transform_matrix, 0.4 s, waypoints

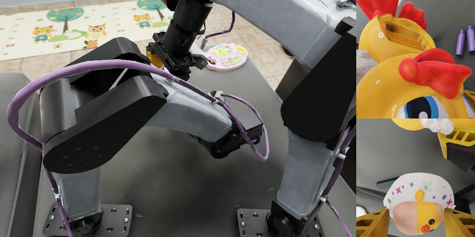R 278 69 230, -6 38 -92, -84 -52 -16, 48. L 273 -2 91, 80 36 -48, -9 -71 -69, 82. Camera -70 26 551, 58 0 -81, 3 -100 2
right matrix: 0.541 -0.839 -0.056 0.278 -0.767 -0.520 0.376 0.069 -0.345 -0.160 -0.925 0.230; gripper: 0.048
left matrix: 0.594 -0.094 0.799 0.273 -0.599 -0.714 0.362 -0.002 0.537 -0.693 -0.481 0.091; gripper: 0.082

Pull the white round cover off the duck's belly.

right matrix: 0.539 -0.841 -0.055 0.278 -0.772 -0.519 0.367 0.069 -0.337 -0.155 -0.929 0.230; gripper: 0.030
left matrix: 0.480 0.031 0.877 0.248 -0.282 -0.941 0.187 0.002 0.831 -0.337 -0.443 0.101; gripper: 0.041
